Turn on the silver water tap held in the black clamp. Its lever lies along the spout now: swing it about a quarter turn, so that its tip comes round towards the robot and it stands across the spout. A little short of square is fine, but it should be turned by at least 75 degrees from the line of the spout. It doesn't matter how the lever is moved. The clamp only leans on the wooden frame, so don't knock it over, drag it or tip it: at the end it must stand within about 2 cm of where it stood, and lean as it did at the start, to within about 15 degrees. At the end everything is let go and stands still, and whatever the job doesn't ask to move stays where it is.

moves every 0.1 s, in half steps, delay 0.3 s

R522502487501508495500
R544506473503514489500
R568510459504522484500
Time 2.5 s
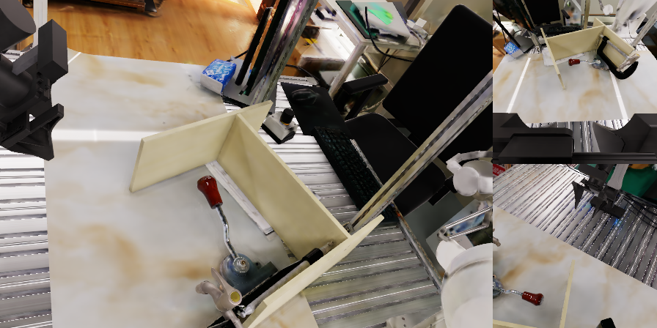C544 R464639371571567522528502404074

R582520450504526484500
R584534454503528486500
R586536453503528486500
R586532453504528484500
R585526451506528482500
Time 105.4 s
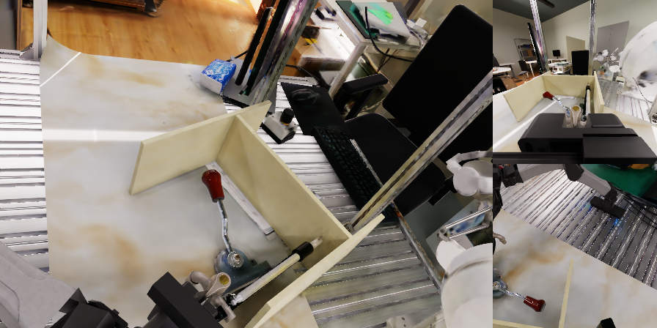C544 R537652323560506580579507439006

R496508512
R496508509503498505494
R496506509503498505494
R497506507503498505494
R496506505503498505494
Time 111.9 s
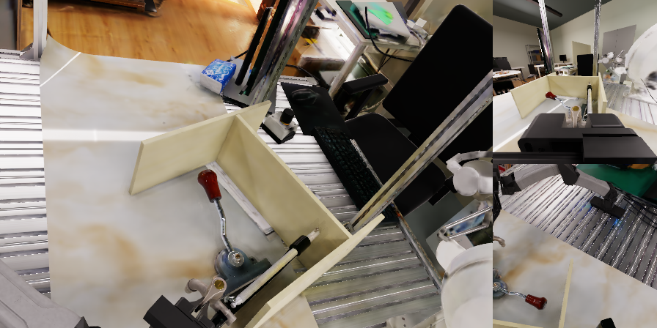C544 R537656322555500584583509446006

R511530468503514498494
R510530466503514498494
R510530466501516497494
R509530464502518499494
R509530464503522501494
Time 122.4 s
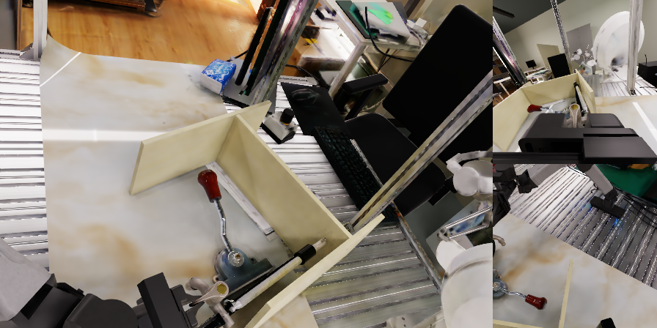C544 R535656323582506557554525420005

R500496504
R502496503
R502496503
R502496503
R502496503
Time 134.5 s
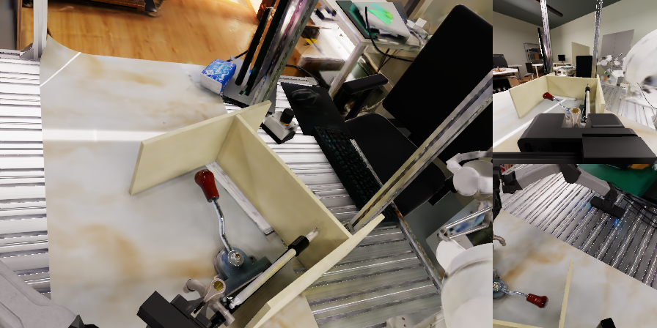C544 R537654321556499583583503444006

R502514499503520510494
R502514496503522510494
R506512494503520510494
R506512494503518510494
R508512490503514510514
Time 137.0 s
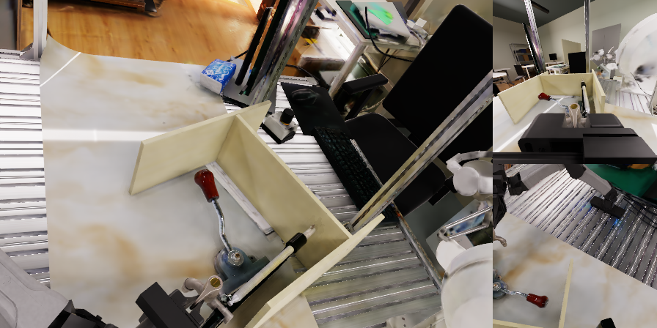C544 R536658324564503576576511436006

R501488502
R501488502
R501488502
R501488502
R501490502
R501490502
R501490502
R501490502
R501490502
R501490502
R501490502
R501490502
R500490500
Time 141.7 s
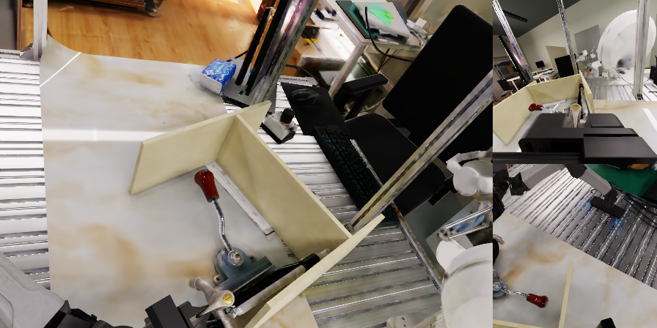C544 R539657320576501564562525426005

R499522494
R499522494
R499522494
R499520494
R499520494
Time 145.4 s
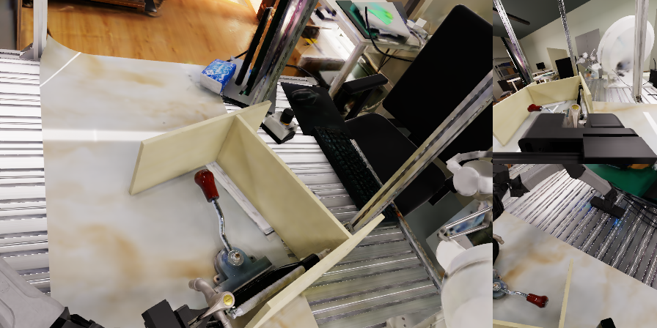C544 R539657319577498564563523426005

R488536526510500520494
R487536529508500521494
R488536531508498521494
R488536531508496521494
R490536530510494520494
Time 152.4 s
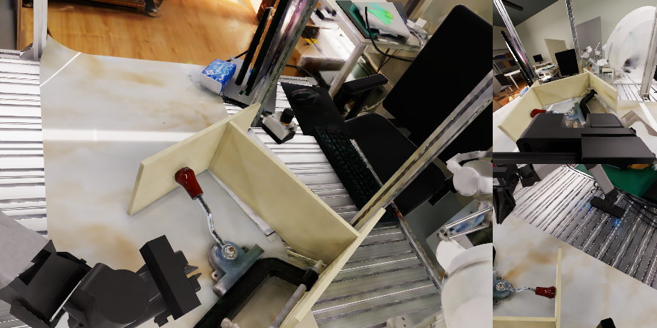C544 R530648331576511564561522424018

R435534567481488504500
R438528568482488501500
R443524560481490500500
R444526555482492501500
R445528556482494501500
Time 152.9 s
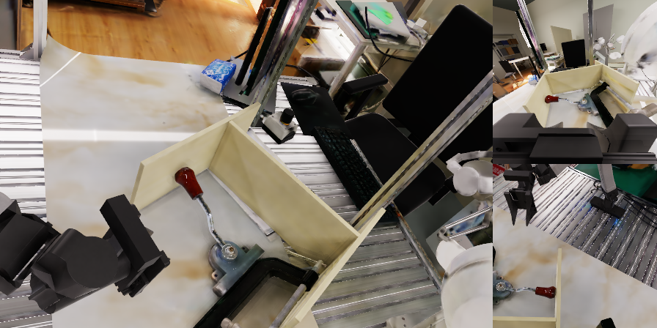C544 R514652341571519568566516426049

R447530560481494504500
R448530562481494504500
R461530568481494504500
R472534570481496504500
R481536570484496505500
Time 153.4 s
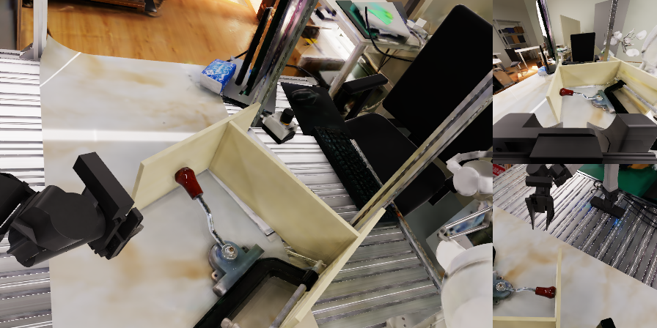C544 R502654355566525571571509431049

R505538570487500506500
R528534565489502504500
R543530560490504503500
R546526538493506504500
R554522528495508503500
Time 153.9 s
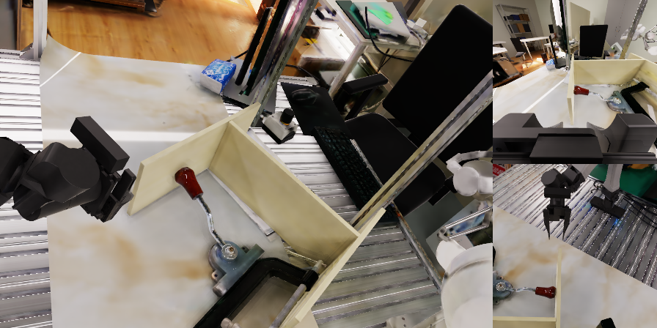C544 R496658371560532573576505435049

R553518522496508500500
R553516526497508499500
R547518528
R538518524
R538516517
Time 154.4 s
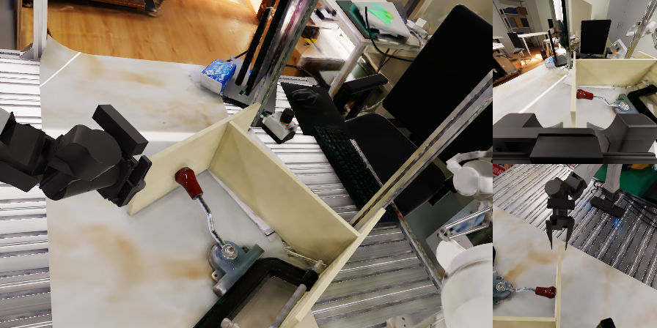C544 R501660379560535572576504435049

R536514513
R537514515
R534516517
R534518517
R533518515
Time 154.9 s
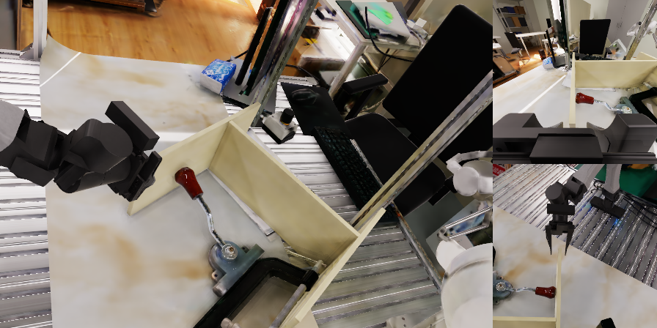C544 R504660383561535571575504434049

R530516510
R525516506
R522516505
R521518504
R521518504
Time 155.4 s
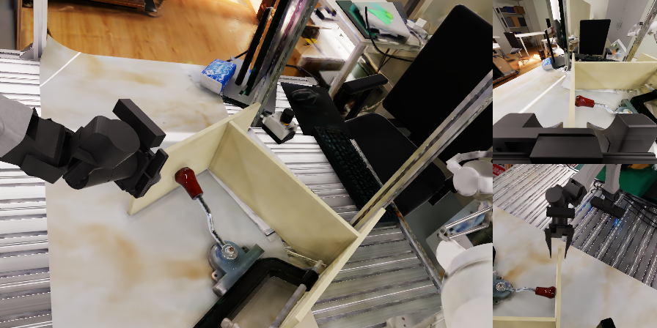C544 R506660386561535571575503434049

R521516504
R516516504
R509510504
R505502501
R504496500
R504494500
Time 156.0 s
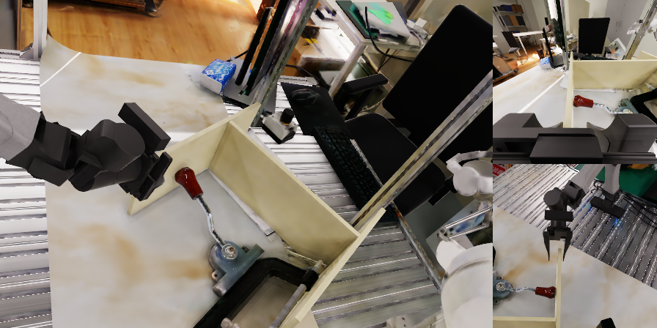C544 R508663386561536570574504433049

R502498499
hold
R497504499
R497504499
R497504499
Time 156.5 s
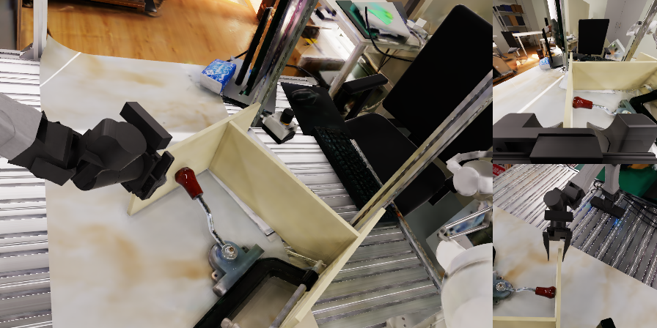C544 R509662386562536570574503433049

R497504499
R497504499
R493504504501498502460
R488504507501496502460
R484504512499496503464
R493502500496502498485
R493502497497502499488
R494502494497502499488
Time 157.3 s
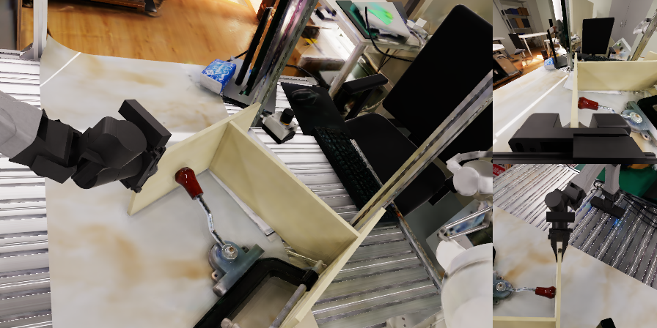C544 R507662389558536573577505436013

R494502494497504499488
R496502498
R495502503497508499490
R495502510499510498490
R494502520499512498490
R493502527500512500490
R490502534501510502490
R488500538501510502490
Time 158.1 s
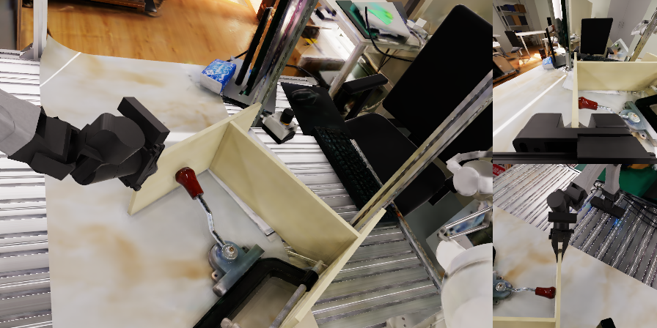C544 R508662390560536571575503434011

R485500542500510500490
R483500545500510500490
R481500546500508500490
R480500545500506500490
R481500537
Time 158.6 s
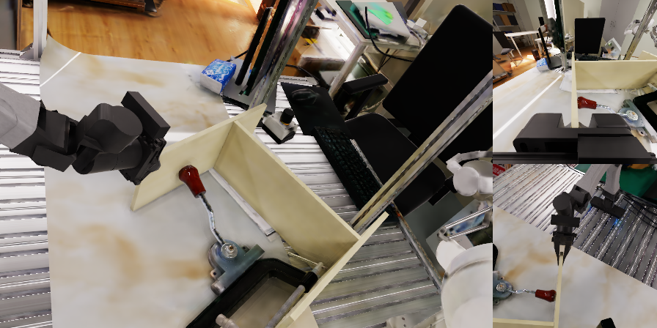C544 R509663393566536566570503428010

R480500536501502502490
R479500534501502502490
R480500533
R480500536500502500490
R479500538
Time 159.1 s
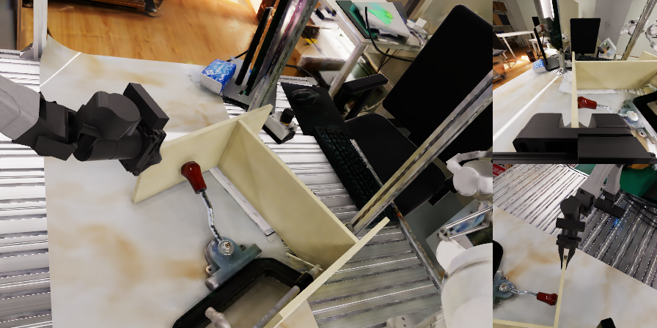C544 R509663397570536562566503425010

R480500533
R480500529
R480500524
R480500524
R480500524
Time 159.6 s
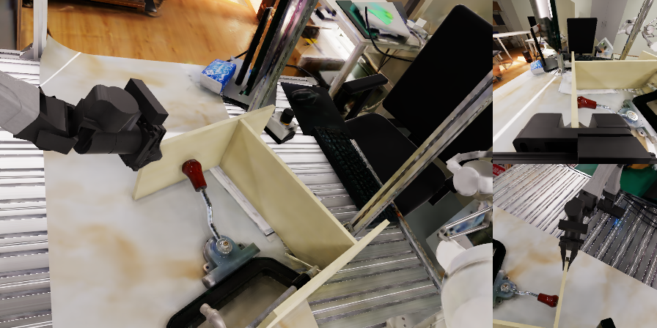C544 R509663400572536559563503422011

R480500521
R481500519
R482500516
R482500516499494503490
R482498516499494503490
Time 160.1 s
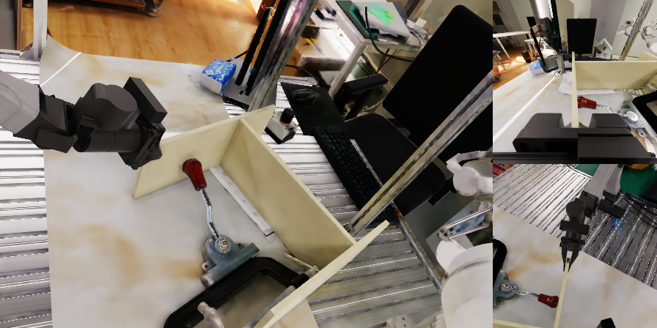C544 R508663401573536559562502422011

R482498513499494503490
R485498509499494503490
R485498507500494504490
R485498507500494504490
R485498507500494504490
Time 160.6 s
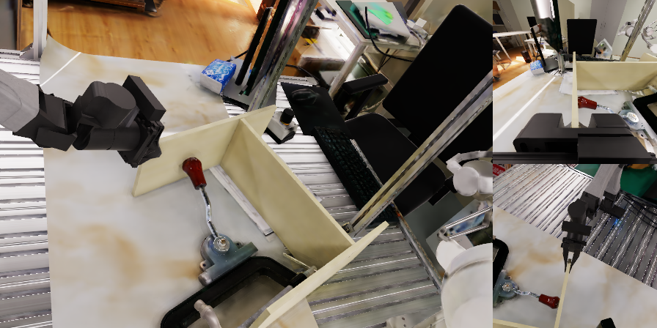C544 R508663402573536559562501422010

R485498507500494504490
R485498507499494503490
R485498507499494503490
R485498507500494504490
R485498507500494504490
R485498507500494504490
R485498507500494504490
R483498510500494504490
R482498513499492503490
R480498517499490503490
R476498522500490504490
R474498523500488504490
R472498527500488504490
R472498524500486504490
R474498523500486504490
R473498521500486504490
R473498521500486504490
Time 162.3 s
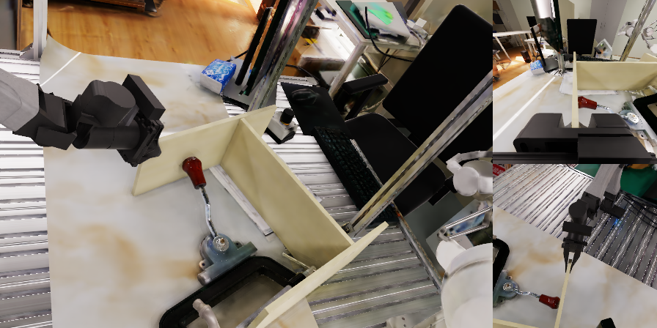C544 R508663402573536558562501422010

R473498521500486504490
R473498521500486504490
R473498521500486504490
R473498521500486504490
R473498521500486504490
R473498521500486504490
R473498521500486504490
R473498521500486504490
R473498521500486504490
R469498526500486504490
R466498530500484504490
R462498534500482504490
R457498538500480504490
R455498541501478506490
R453498542501476506490
R451498543501474506490
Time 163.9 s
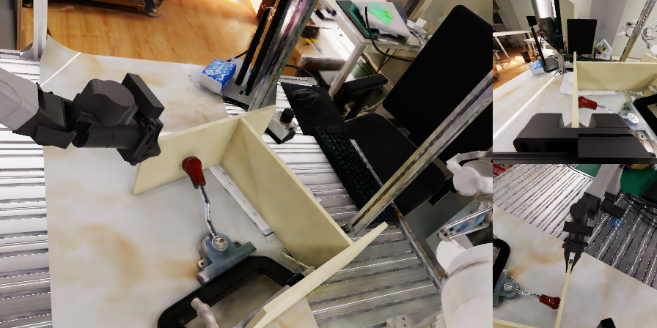C544 R508663403573536558562500422010

R451498543501474506490
R453498542502476508490
R455498541502476508490
R457498538502476508490
R462498534502478508490
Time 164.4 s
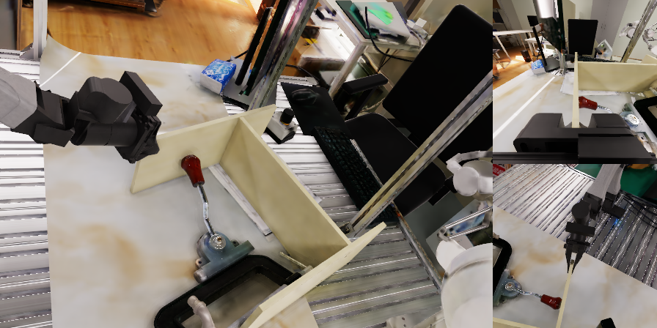C544 R507663404573535558563499422010

R465498531502480508490
R469498526502482508490
R471498522504482507490
R471498522502482508490
R471498522501482506490
R471498522501482506490
R471498522504482507490
R472498524504482507490
R472498524502482508490
R471498522501482506490
R471498522501482506490
R471498522502482508490
R471498522504482507490
R471498522504482507490
R472498524502482508490
R471498522501482506490
R468498529502478508490
R464498533502476508490
R463498539502472508490
R459500544503468510490
R458498546503468510490
R455500549503466510490
R456500547503466510490
R456498547503466510490
R460498543504470507490
R466498537504474507490
R470498532504476507490
R474498527503480505490
R478498522503482505490
R478500522503482505490
R483498518502486503490
R487498513502488503490
R488498512502490503490
R488498512502490503490
R488498512502490503490
R488498512502488503490
R488500512502488503490
R488498512502490503490
R488498512502490503490
R488498512502490503490
R488498512502490503490
R488500512502490503490
R488500512502490503490
R488498512502490503490
R488500512502490503490
R488498512502490503490
R492498507502492503534
R496498500501496502534
R493498497502498503530
R503496477501506502508
R494492452503510501500
R479490438504510502500
R464488421507508503500
R462482411508508502500
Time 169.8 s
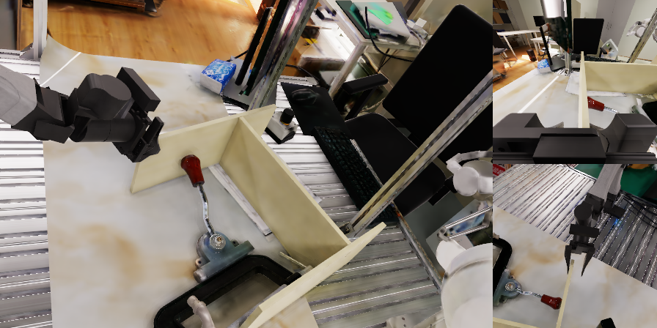C544 R504663407570536562566501425045

R467482408510508501500
R477484400512510500500
R489486390513512499500
R501486385515514498500
R512486381517514497500
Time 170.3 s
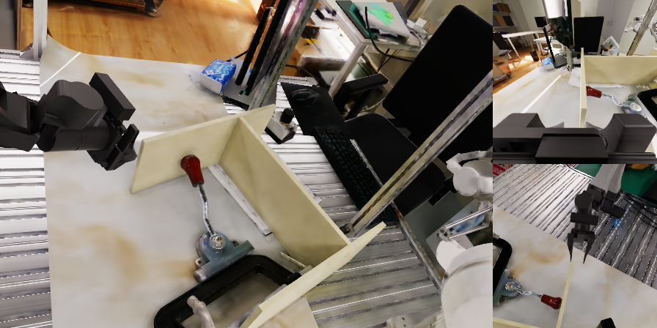C544 R492663398567537564567506426044

R517484382519512496500
R521484387520512495500
R526488384521512496500
R529492386522512498500
R534498390522512501500
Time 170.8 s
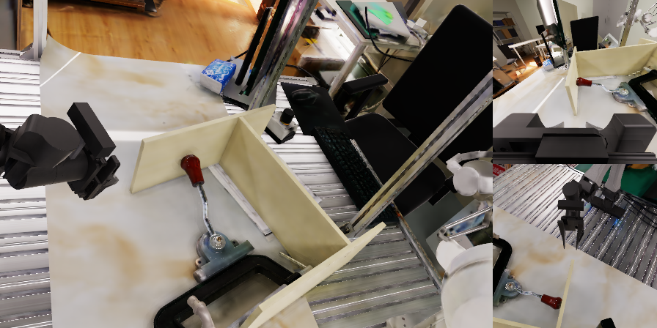C544 R488664381567533567565517426044

R540514389522512505500
R548516389523512507500
R554508388524512504500
R562500386522514501500
R563500385522514501500
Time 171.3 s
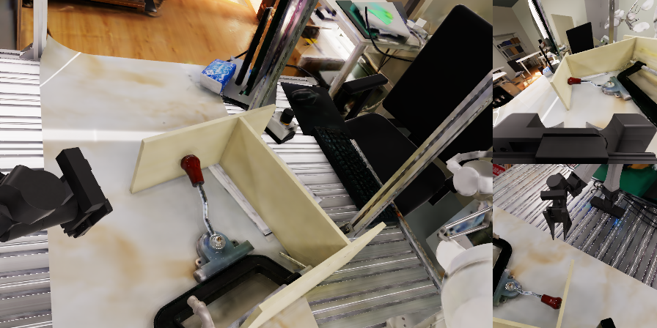C544 R490666365567527570562532428044

R560504387522514501500
R559510385521516504500
R560516382521516504500
R559516385519516505500
R561518381519518505500
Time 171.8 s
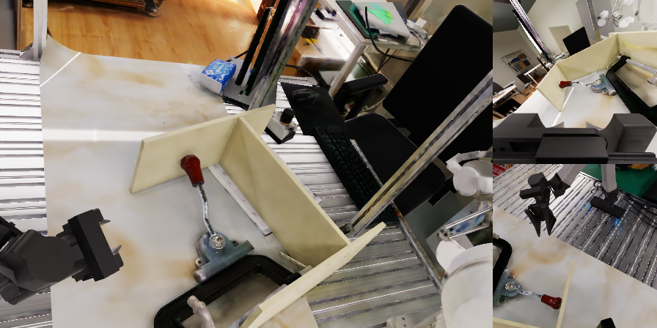C544 R497668351566519572558547434044

R561518381520518506500
R560518382519520505500
R562524383520520506500
R564526386520520509500
R564526389520520509500
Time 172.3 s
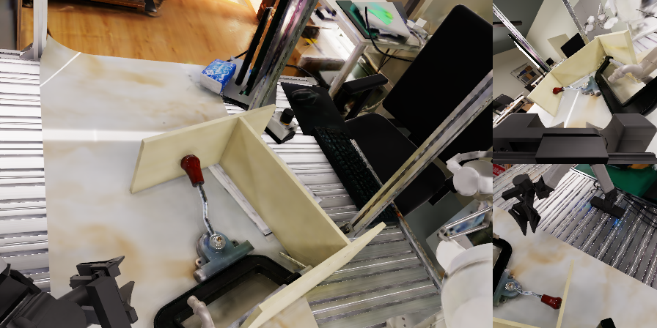C544 R507672338567513573553560441044

R545518408513518506500
R540518415510518505500
R537518419510518505500
R544520418509518504500
R537526419509520506500
